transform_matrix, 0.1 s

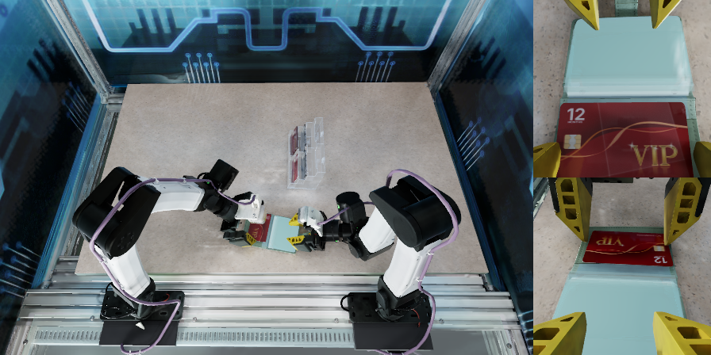R 195 -70 28, 13 91 -38, 99 -13 2, 41. L 215 32 23, -12 -67 -74, -98 18 -1, 85. Camera -169 -12 933, 51 1 -86, 1 -100 -1
right matrix: 0.034 0.991 0.129 0.195 0.382 -0.132 0.915 -0.070 0.924 0.018 -0.383 0.028; gripper: 0.041
left matrix: -0.139 -0.983 -0.120 0.215 -0.722 0.184 -0.667 0.032 0.677 -0.006 -0.736 0.023; gripper: 0.085

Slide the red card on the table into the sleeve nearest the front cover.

right matrix: 0.050 0.991 0.121 0.193 0.393 -0.131 0.910 -0.072 0.918 0.002 -0.397 0.024; gripper: 0.042
left matrix: -0.147 -0.982 -0.120 0.214 -0.706 0.189 -0.683 0.035 0.693 -0.015 -0.721 0.030; gripper: 0.081
